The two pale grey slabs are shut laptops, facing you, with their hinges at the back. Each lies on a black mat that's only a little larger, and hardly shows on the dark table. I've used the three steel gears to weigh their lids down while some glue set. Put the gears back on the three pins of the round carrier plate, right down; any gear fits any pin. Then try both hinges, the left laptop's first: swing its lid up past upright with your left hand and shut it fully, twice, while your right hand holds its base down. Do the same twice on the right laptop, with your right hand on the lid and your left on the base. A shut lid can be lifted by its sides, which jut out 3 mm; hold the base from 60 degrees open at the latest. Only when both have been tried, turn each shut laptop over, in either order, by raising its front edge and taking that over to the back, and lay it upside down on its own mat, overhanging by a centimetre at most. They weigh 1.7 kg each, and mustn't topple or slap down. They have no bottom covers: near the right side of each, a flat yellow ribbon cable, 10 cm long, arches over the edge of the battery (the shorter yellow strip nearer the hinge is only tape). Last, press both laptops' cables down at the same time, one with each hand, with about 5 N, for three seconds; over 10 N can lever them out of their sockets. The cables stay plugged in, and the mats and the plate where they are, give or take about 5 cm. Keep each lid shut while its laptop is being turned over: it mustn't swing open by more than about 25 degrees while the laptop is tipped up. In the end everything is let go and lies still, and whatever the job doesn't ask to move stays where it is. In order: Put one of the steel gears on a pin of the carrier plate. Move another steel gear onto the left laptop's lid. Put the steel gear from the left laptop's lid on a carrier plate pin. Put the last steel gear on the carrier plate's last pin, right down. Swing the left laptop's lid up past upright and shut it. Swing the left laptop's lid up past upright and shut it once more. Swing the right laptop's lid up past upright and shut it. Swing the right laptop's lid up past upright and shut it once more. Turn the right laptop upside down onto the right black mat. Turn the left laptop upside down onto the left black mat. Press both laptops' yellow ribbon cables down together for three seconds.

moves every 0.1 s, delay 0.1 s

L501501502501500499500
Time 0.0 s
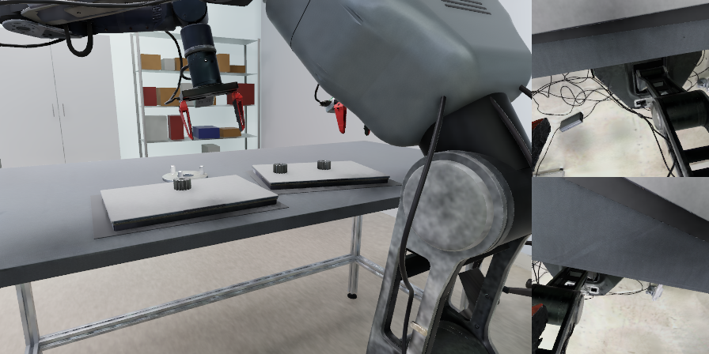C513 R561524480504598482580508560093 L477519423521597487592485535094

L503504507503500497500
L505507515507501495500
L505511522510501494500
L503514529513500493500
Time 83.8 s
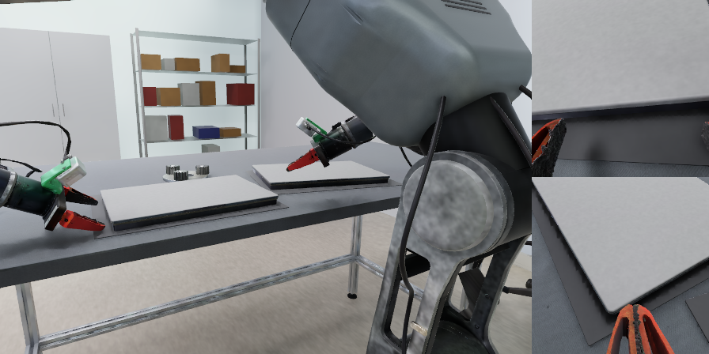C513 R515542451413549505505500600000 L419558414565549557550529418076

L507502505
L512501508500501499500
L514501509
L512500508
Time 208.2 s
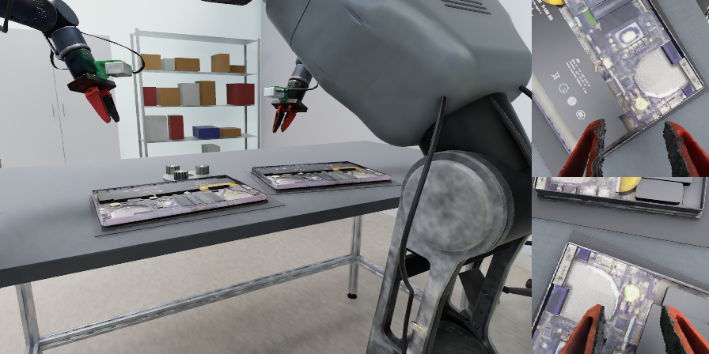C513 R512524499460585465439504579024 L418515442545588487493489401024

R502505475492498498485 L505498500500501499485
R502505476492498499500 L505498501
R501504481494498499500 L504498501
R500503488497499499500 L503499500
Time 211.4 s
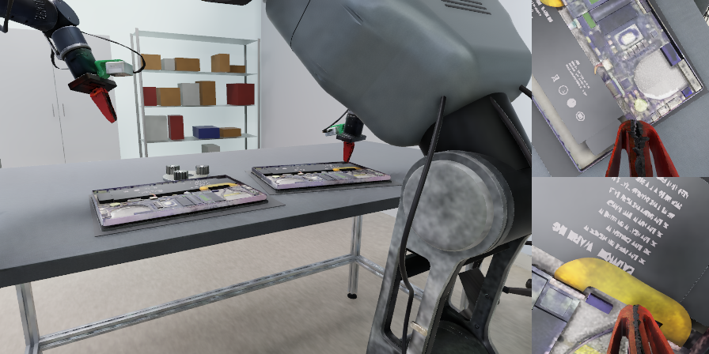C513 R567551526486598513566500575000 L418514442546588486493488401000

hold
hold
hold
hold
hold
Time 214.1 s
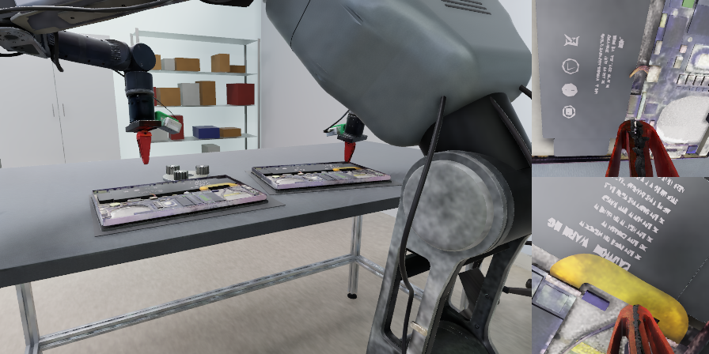C513 R568551526486598513566499575000 L431540452506598481564482425000

L524517511505488506500
L525516512506487506500
L526515511506487504500
L528513511507488503500
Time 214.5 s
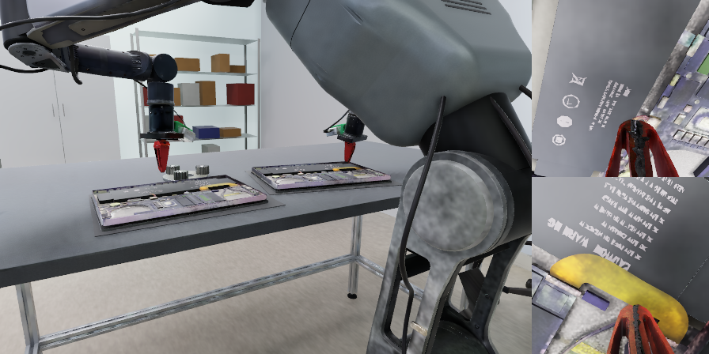C513 R568551526486598513566499575000 L439546457499599489580494440000

L527512511507487502500
L529510510507488501500
L529509510508488500500
L529508509508488499500
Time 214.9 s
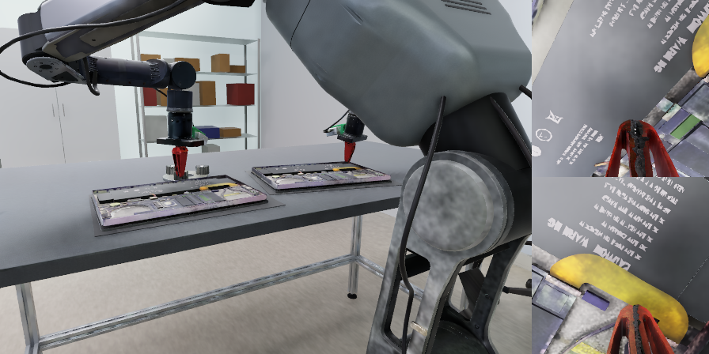C513 R568551526486598513566499575000 L449550462496600499591503458000

L528507508507488498500
L527506507506489497500
L526504506506491497500
L524503506506491497500
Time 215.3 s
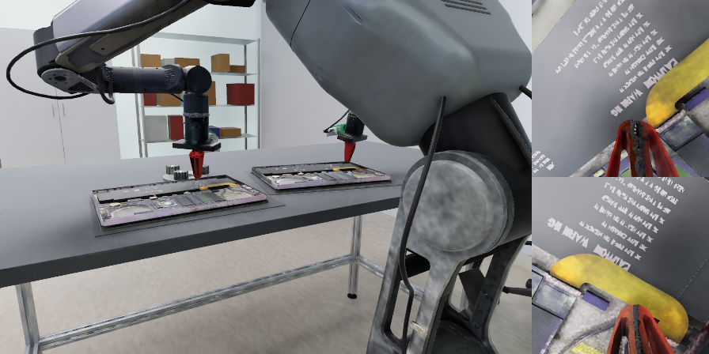C513 R568551526486598513566499575000 L458552465497600509597505476000

L522503505505492497500
L520502504505493496500
L517502503504494497500
L513501502503496498500
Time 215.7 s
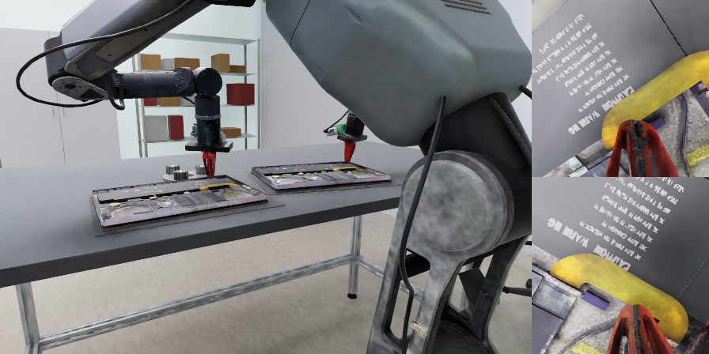C513 R568551526486598513566499575000 L466552467500599516599502488000

L510501502502497498500
L506501500
L503501500
L502501499
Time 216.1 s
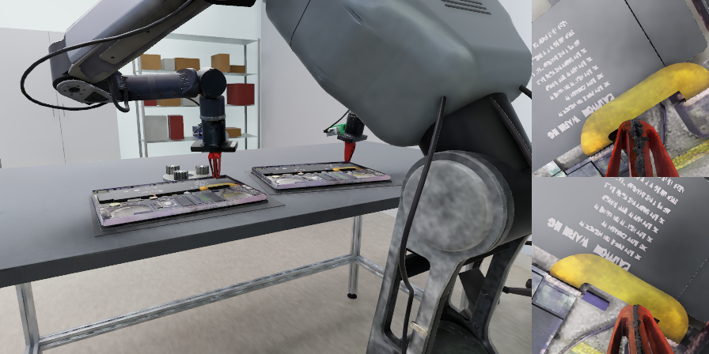C513 R568551526486598513566499575000 L469552468501598519600501492000

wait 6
R500501500 L500501500
R500502500 L500502501
R500502501 L500503501
R499503501 L500503501
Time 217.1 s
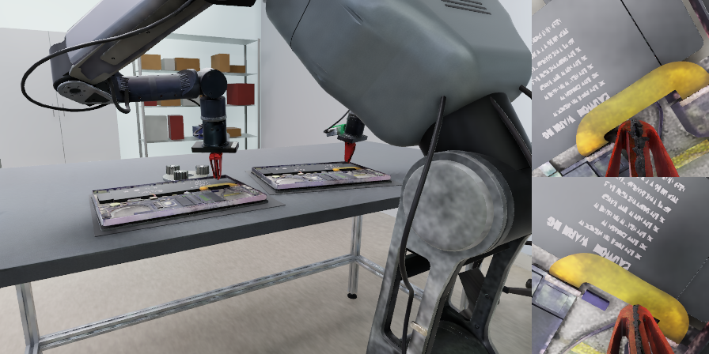C513 R568552526486598513566499575000 L470553468501598519600500492000

R499503501 L500503501
R499503500 L500503502
R500503501 L500504502
R500503501 L500504502
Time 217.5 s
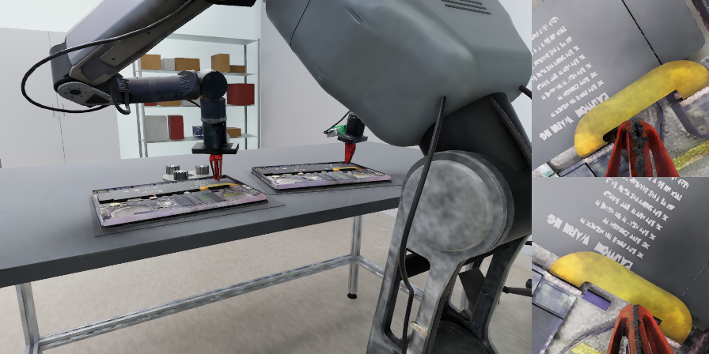C513 R568552525486598513566500575000 L470553468501598519600500492000

R500503502 L500504502
R500503502 L500503502
R499503502 L501503502
R499503502 L501503502501500499500
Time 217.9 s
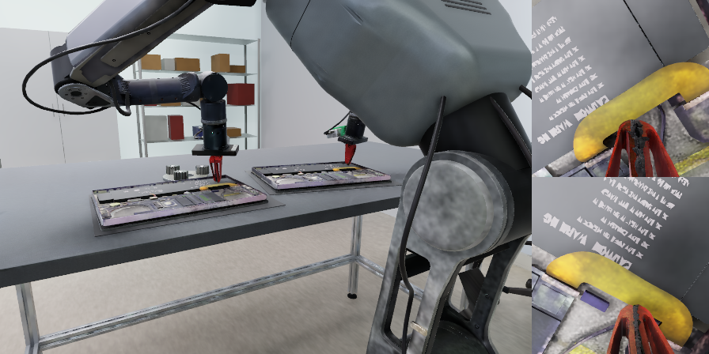C513 R568553526486598513566500575000 L470554468501598519600501492000

R499503502499499500500 L500503502
R499504502 L499503502
R499504501 L499504502
R498504500 L499504501
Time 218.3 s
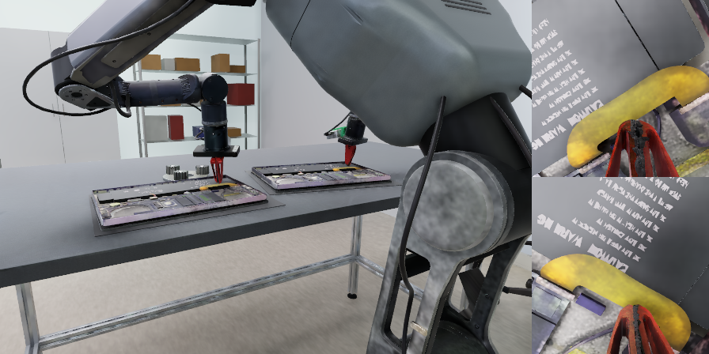C513 R568554526486598512566500576000 L470555468502598519600500492000

R498503500 L499504501
R498503501 L499503501
R499504501 L499503501
R499504501 L499504501
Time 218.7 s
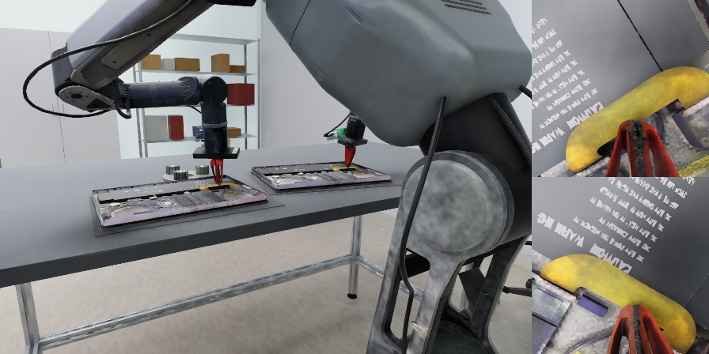C513 R568555526486598512565500576000 L470556468502598519600500492000

R499504501 L499504501
R498504501 L499504501
R499504501 L499504501
R499504501 L499505501
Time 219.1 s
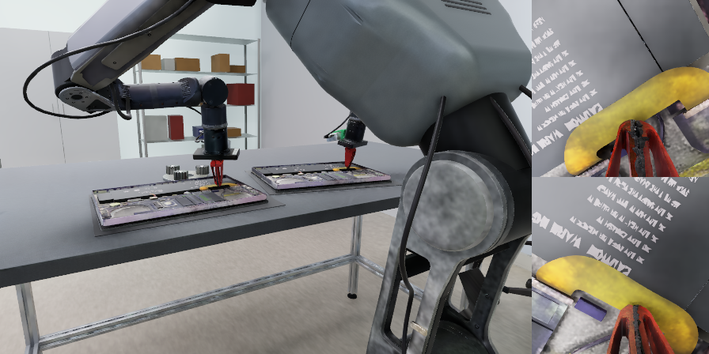C513 R568556526486598512566500576000 L470557468502598520600500492000

R500500500 L500500500
hold
L500500500
hold
R500502501
R499503500 L499501500
R499502500 L500501500
R500502500
R500502500
R500502500
R500502500
hold
hold
hold
hold
L499502500
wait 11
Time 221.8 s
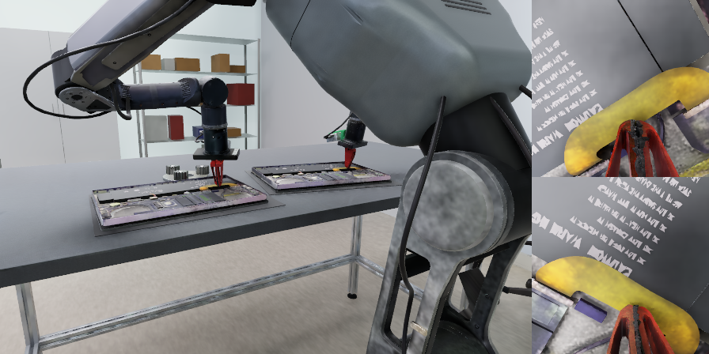C513 R568556526486598512565500576000 L470557468502598520600500492000

hold
hold
hold
hold
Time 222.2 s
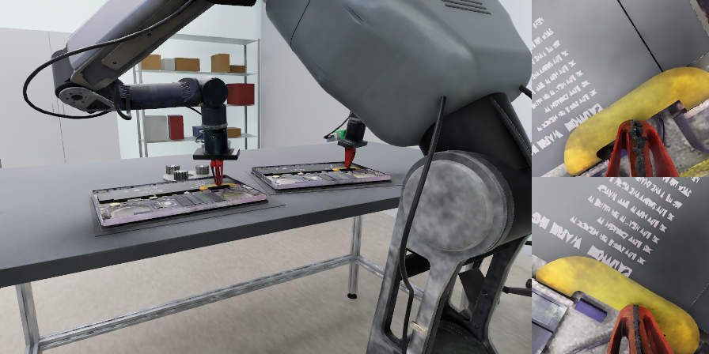C513 R568556526486598512565500576000 L470557468502598520600500492000

hold
hold
hold
hold
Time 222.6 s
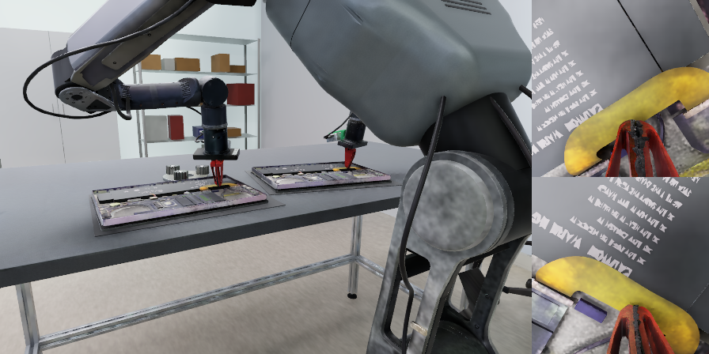C513 R568556526486598512565500576000 L470557468502598520600500492000

hold
hold
hold
hold
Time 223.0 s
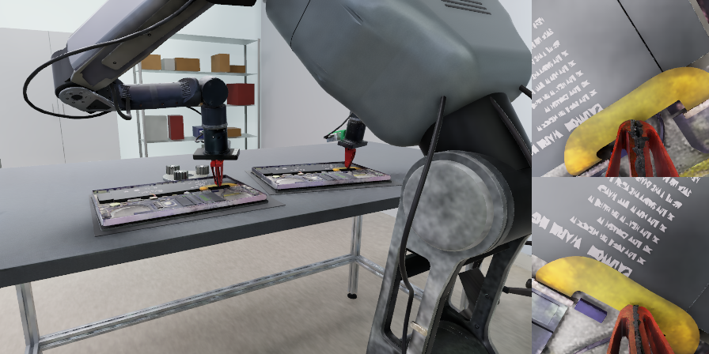C513 R568556526486598512565500576000 L470557468502598520600500492000

hold
hold
hold
hold
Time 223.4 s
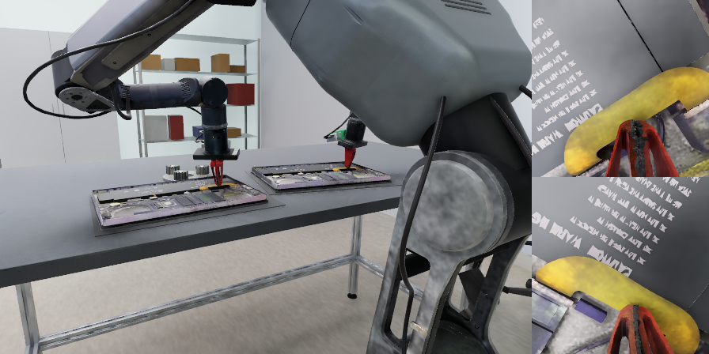C513 R568556526486598512565500576000 L470557468502598520600500492000

hold
hold
hold
hold
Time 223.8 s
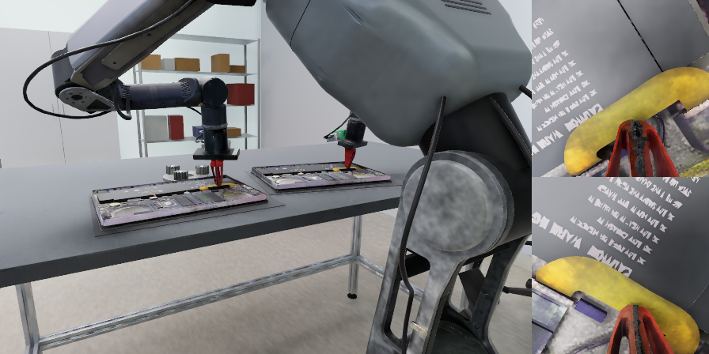C513 R568556526486598512565500576000 L470557468502598520600500492000

hold
hold
hold
hold
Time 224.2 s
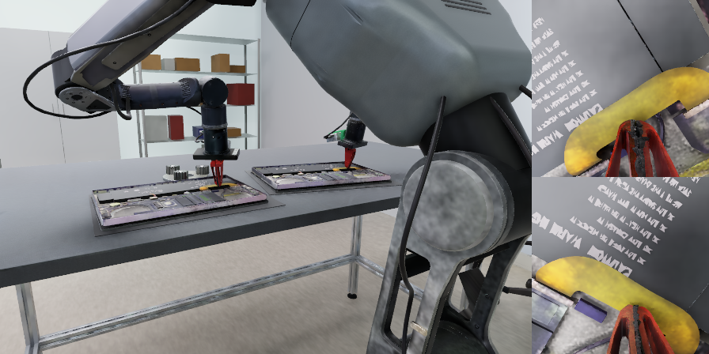C513 R568556526486598512565500576000 L470557468502598520600500492000

hold
hold
hold
hold
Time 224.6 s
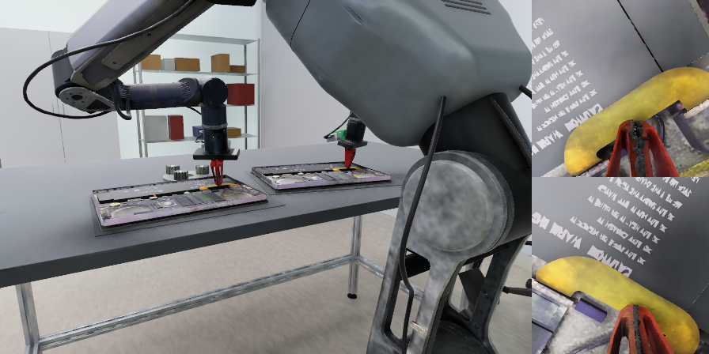C513 R568556526486598512565500576000 L470557468502598520600500492000

R500489500 L500489500
R500477500 L500477500
R502462497 L502462496
R504453496 L503453494
R504467499 L502468496
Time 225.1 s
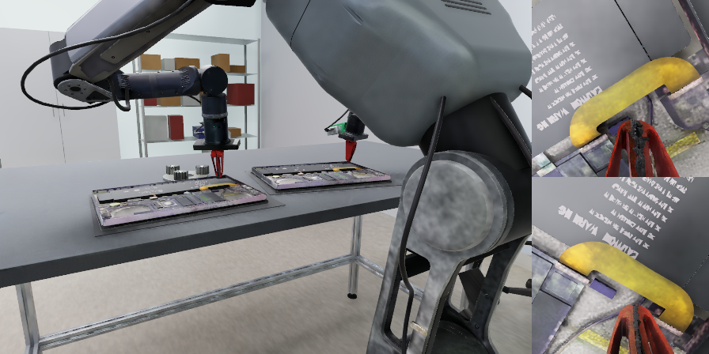C513 R568548523486599510565501576000 L471549467503598518600498494000

R502484504 L499486500
R501495502 L498496499
R501497500 L498498499
R501497500 L498498499
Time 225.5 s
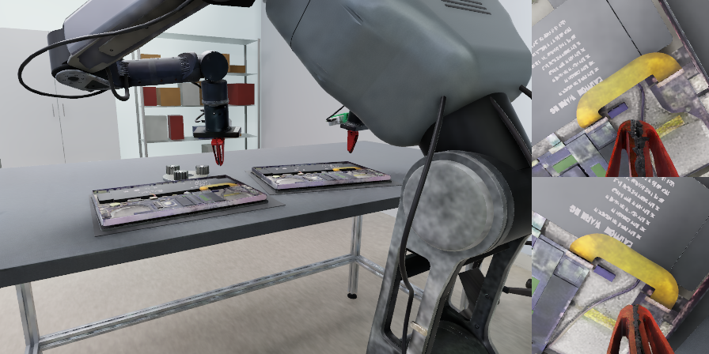C513 R569543524486598512565500576000 L472543467502598519600499492000

R500498500 L499497500
R500499500 L500498499
L500499499
hold
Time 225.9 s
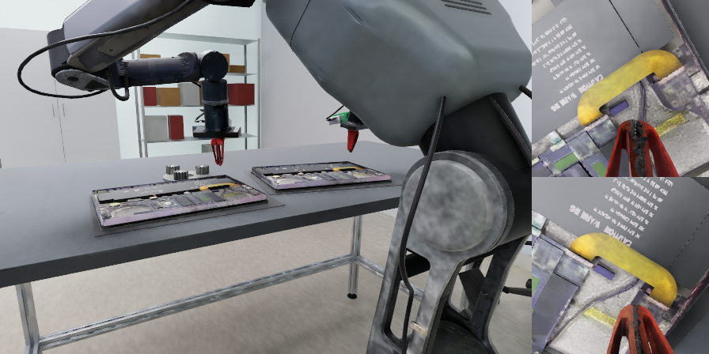C513 R569542524486598512565500576000 L472543466502598519600499492000

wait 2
R502492497501500501540 L501492497502500500540
R504485493503500503540 L503484494504500500540
R506480492504500504540 L504480492505501500540
R507480493504501504540 L504481492506501500540
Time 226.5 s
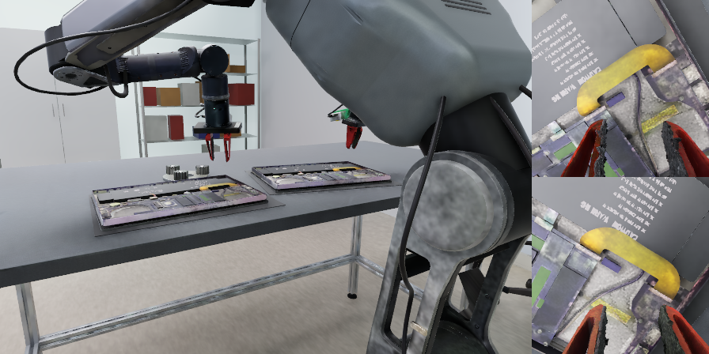C513 R570539521483598514565501576037 L473539464502598522600499492037

R505488497503501502540 L502489496504500500540
R502495501501500501535 L501496499501500500535
R500499502500500501519 L500500501500500500519
R499500501500500500507 L500500501500500500507
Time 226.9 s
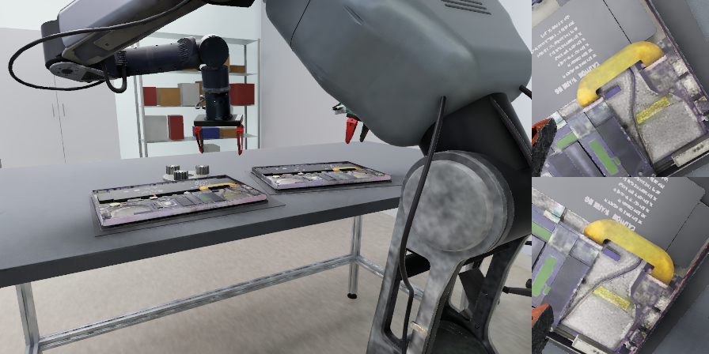C513 R571534520481597516566500576090 L473535463502597526600500492090

hold
hold
hold
hold
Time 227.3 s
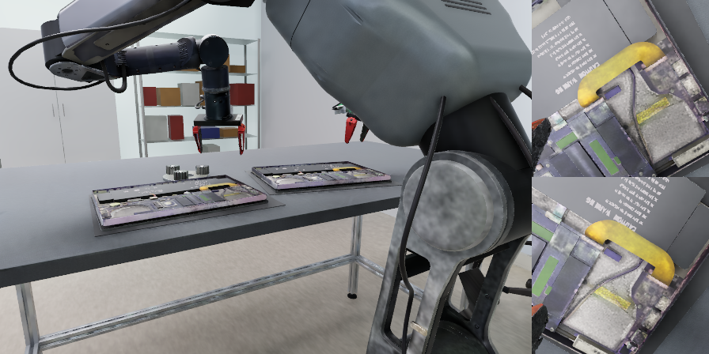C513 R571534520481597516565500576093 L473535463502597526600500492093

hold
hold
hold
hold
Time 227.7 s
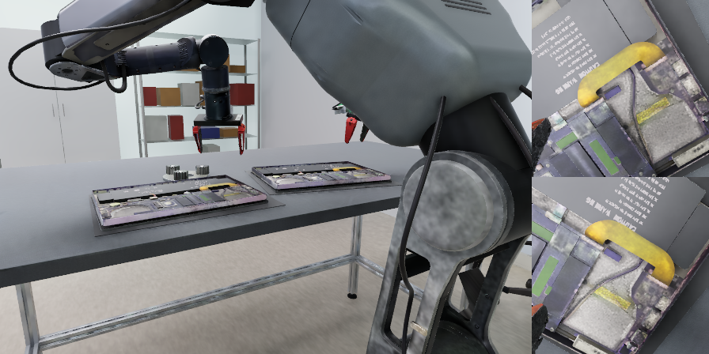C513 R571534520481597516565500576093 L473535463502597526600500492093

hold
hold
hold
hold
